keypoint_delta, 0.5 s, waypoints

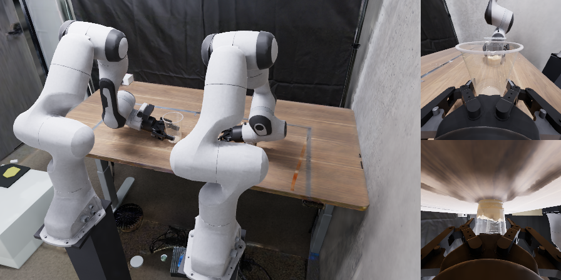R 14 812 1144, -88 34 32, -34 1 -94, 77. L -165 826 1190, 94 29 -17, -18 0 -98, 75. Camera 863, 0 59 81, 100 0 0

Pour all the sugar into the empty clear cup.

R494433527502488505505510515 L500500500499500496501500505
